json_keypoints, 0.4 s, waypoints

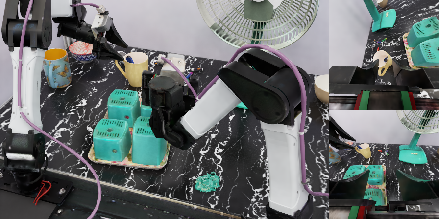R 305 39 158, 99 17 -2, 17 -98 -4, 86. L 476 253 155, 25 -92 -31, -89 -9 -45, 45. Camera -475 -183 714, 76 23 -61, 30 -95 0
{"right": {"points": [187.1, 19.3, 160.6, 296.5, 91.8, 160.8, 314.2, -12.8, 156.1]}, "left": {"points": [446.4, 362.7, 192.0, 447.2, 249.8, 139.9, 505.1, 255.5, 169.1]}}

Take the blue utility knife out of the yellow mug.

{"right": {"points": [187.2, 18.8, 160.4, 296.3, 91.7, 161.1, 314.4, -12.8, 155.8]}, "left": {"points": [459.9, 349.4, 193.8, 458.7, 245.3, 126.0, 516.6, 246.2, 154.1]}}
